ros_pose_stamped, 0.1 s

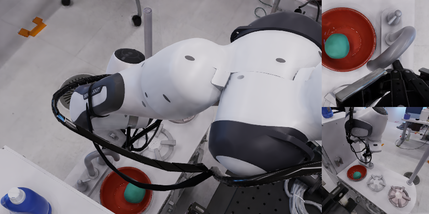R 667 79 139, 9 33 -94, 99 8 13, 0. Camera 296 347 1088, 28 -42 -86, -83 -56 0
pose: {position: {x: 0.6670, y: 0.0790, z: 0.1391}, orientation: {x: -0.658, y: -0.732, z: -0.156, w: 0.078}}
gripper: {position: 0.0000}

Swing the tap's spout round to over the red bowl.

pose: {position: {x: 0.6453, y: 0.0891, z: 0.1497}, orientation: {x: -0.723, y: -0.669, z: -0.151, w: 0.084}}
